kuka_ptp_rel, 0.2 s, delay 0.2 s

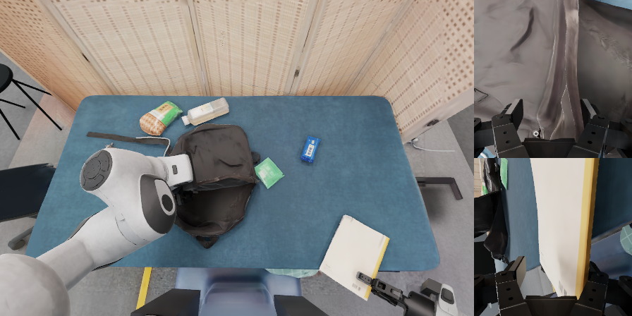R joints 31 -48 -122 -160 -8 132 -88, 200 -376 41, 43 76 -48, -24 -42 -87, 56. L joints 19 -6 -33 -154 -46 161 58, 450 156 145, 24 -24 -94, -94 -29 -17, 60. Camera 264 -2 764, 40 3 -91, 5 -100 -1

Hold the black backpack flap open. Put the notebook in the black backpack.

R: PTP_REL {A1 0.00, A2 0.07, A3 0.00, A4 0.00, A5 0.00, A6 0.00, A7 0.00}
R: GRIP(56.0)
L: PTP_REL {A1 -0.15, A2 0.10, A3 0.29, A4 0.13, A5 -0.16, A6 -0.14, A7 0.32}
